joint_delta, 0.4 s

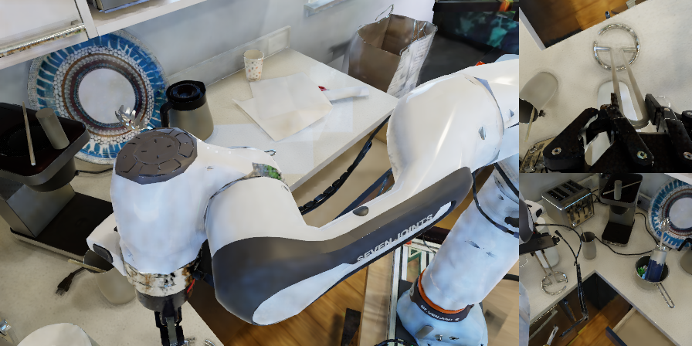R joints -24 -1 59 -101 1 110 -3, 492 353 281, 13 10 -99, -61 79 0, 40. Camera 295 501 824, 22 -65 -72, -95 -32 0

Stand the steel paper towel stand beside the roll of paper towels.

R502507501496497513499461
